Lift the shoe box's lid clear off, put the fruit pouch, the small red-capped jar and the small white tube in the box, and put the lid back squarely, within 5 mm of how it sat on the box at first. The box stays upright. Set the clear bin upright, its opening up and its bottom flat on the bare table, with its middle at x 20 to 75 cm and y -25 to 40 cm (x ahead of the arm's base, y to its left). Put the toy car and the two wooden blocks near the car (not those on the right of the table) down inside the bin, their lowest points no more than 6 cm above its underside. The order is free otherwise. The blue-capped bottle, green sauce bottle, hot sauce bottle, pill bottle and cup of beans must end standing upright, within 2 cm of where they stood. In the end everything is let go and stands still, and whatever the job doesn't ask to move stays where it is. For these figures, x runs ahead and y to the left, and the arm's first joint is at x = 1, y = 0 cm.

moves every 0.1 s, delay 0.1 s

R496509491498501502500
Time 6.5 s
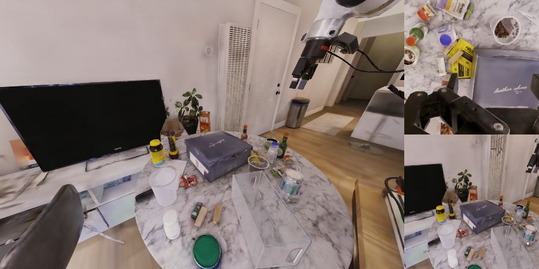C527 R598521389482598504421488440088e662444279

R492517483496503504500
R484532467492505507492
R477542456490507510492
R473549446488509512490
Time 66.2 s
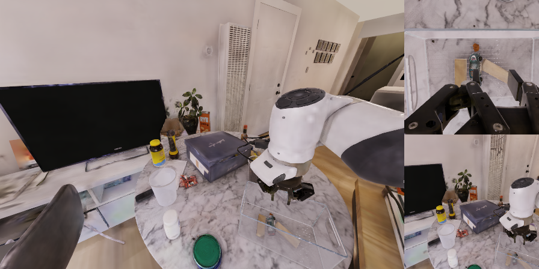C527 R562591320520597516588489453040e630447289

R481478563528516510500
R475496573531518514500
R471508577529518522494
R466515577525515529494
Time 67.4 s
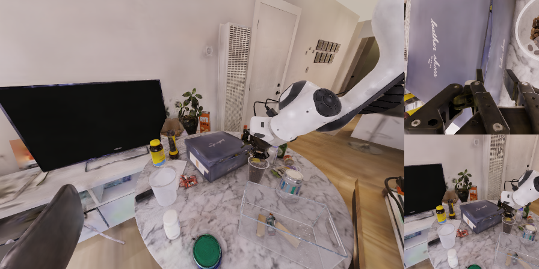C527 R547583375472575560546565440032e625451301

R482519519491497510500
R485519510492498505500
R488519499494498501500
R489517493495498499500
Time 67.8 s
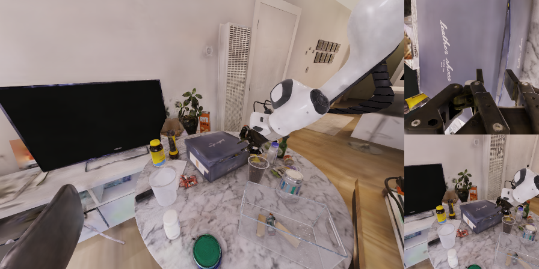C527 R545584382465574558540568438032e622454306

R491516492495498499500
R494514493495498498500
R495513495496498498500
R497510498497499499500
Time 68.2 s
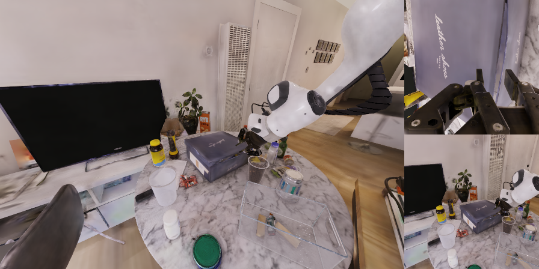C527 R543587380464576555541565436032e620455307

R498506500
R500502500
hold
R501497500
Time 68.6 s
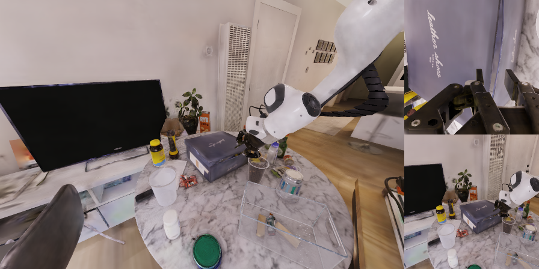C527 R542589380464577553542564436032e618457308

R501497500
R501497499
R501497499
R501497499
R501497499
R501497499
R501497499
R502498499
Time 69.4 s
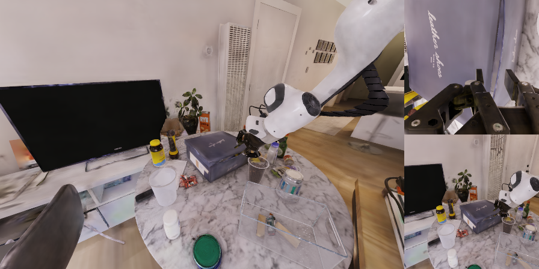C527 R542588381464577553542564436032e618456308

R502499499
R503501498
R503501498
R502501499
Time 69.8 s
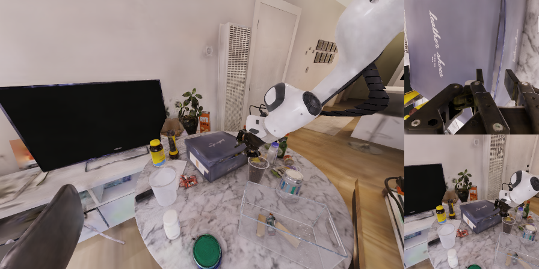C527 R542588380464577553542564435032e618456308

hold
hold
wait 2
R496508506
R492517512
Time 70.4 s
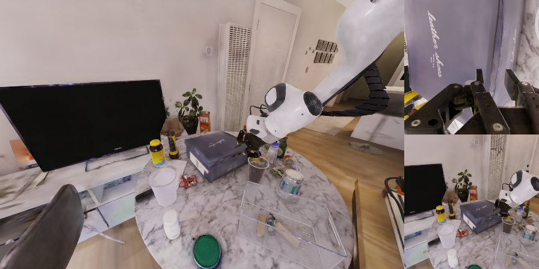C527 R543588380464577553542564435032e618456308

R489525518
R485533523
R484535522
R484534518
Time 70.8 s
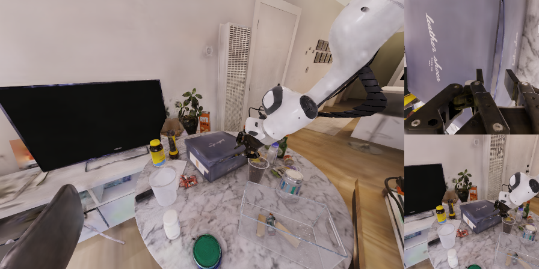C527 R542593383464577553542564435032e616459312

R484531515
R485527514
R486521514
R486517515
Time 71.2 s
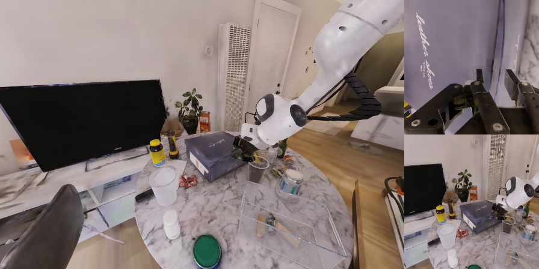C527 R540599386465577553542564435032e612463316

R488513513
R490510510
R492509507
R493509505
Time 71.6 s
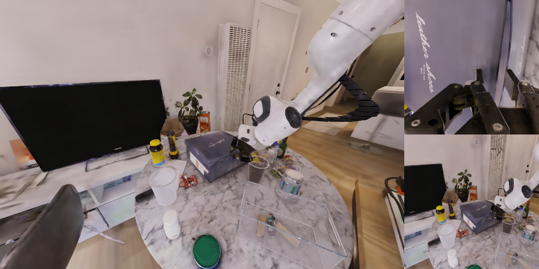C527 R538600388464577553541564435032e611465317

R494509504
R494509504
R495508504
R496506503
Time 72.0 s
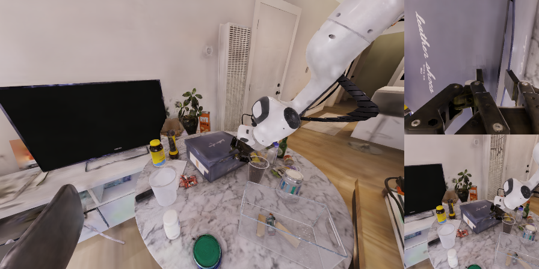C527 R537602389464577553542564436032e610466318

R497504502500500500468
R498501501500500500468
R500499501500500500471
R501499499500500500480
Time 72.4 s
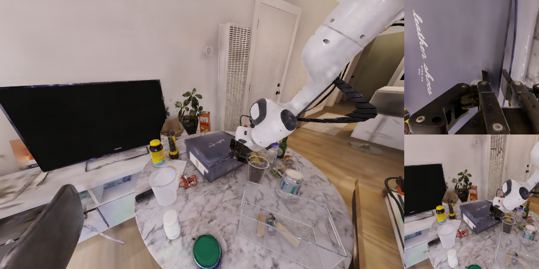C527 R536602390464576554541565436012e609468319

R503501498500500499487
R503501498500500499488
R503501498500500499488
R503501498
R503501498
R503501498
R503501498
R503501498
R503501498
R503501498
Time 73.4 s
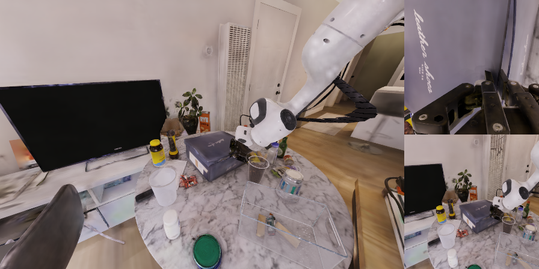C527 R536602390464576554542565436012e609468318

R503501498
R502501498
R502501498
R502501498
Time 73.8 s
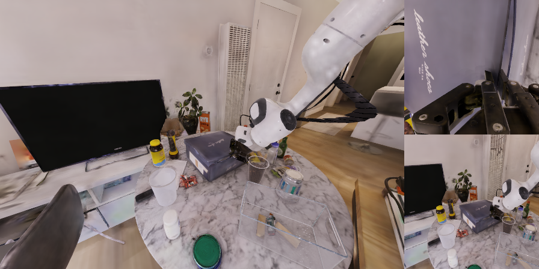C527 R536602390464576554542565436011e609467318

R503493497504500502490
R503485497508500505490
R502474498514500509490
R500463500517500513490
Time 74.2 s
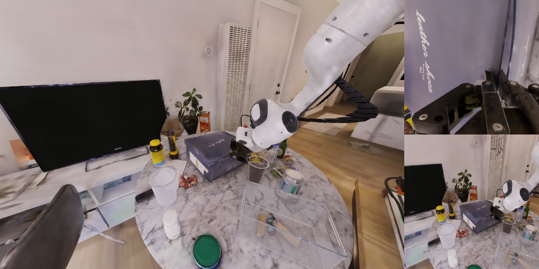C527 R537602389464573558541568440011e610466317

R496450503521500517490
R493440506524499519490
R490432509524499520492
R488429509523499519493
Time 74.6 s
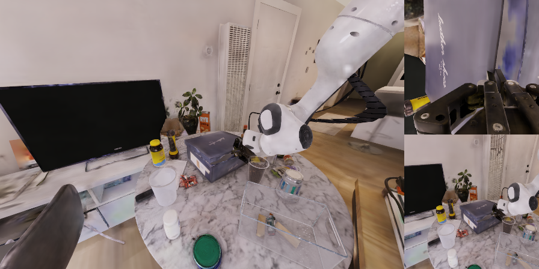C527 R538594390456555572532584456005e614461313

R486428511519498517494
R484429511515498515495
R481431514510498511500
R479433516506498509496
